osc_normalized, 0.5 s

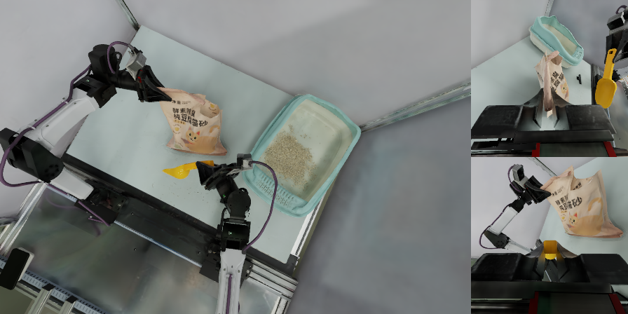R 315 -67 280, 55 81 -21, 37 -46 -81, 21. L 477 164 231, 34 -92 -18, -84 -38 38, 15. Camera 313 -176 907, 11 4 -99, 44 -90 1

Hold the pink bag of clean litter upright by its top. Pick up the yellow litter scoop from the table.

[0.120, -0.267, 0.403, -0.046, -0.795, 0.024, 1.00, -0.364, -0.111, 0.122, 0.125, -0.385, -0.007, 1.00]
